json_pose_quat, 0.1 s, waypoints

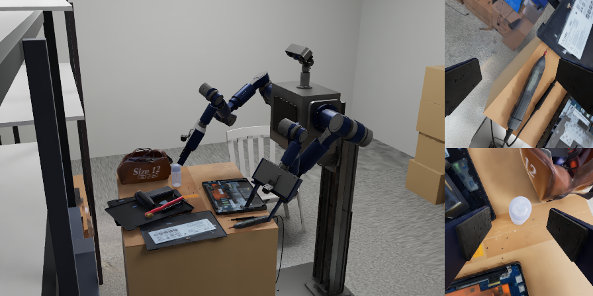R 535 -67 127, 47 -19 -86, -38 -93 0, 66. L 389 403 83, 52 3 -86, 53 -80 29, 86. Camera 989 1675 829, -32 -88 -34, -94 34 0
{"right": {"position": [0.535, -0.067, 0.127], "rotation": [0.049, 0.948, -0.186, 0.255], "gripper": 0.066}, "left": {"position": [0.389, 0.403, 0.083], "rotation": [0.073, 0.912, 0.309, 0.259], "gripper": 0.086}}

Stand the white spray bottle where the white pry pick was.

{"right": {"position": [0.540, -0.071, 0.109], "rotation": [0.052, 0.949, -0.181, 0.254], "gripper": 0.063}, "left": {"rotation": [0.074, 0.912, 0.308, 0.259]}}
